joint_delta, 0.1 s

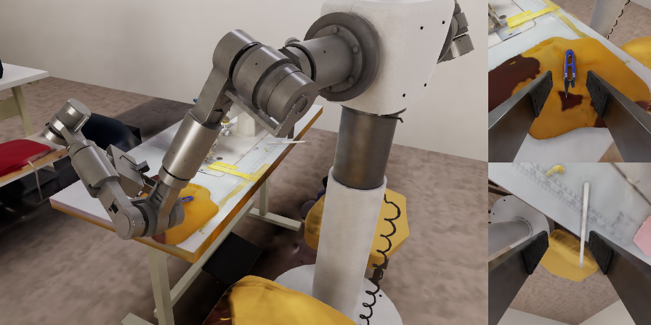R joints 146 -85 -123 -88 41 130 -8, 409 -187 64, 0 0 -100, 80 -60 0, 55. L joints -109 -67 89 -96 -74 121 84, 388 410 66, -24 -66 -71, -94 35 0, 45. Camera -407 830 655, 63 -60 -49, -69 -73 1

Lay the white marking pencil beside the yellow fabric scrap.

R499504493517495480487501 L502498500500500499500499
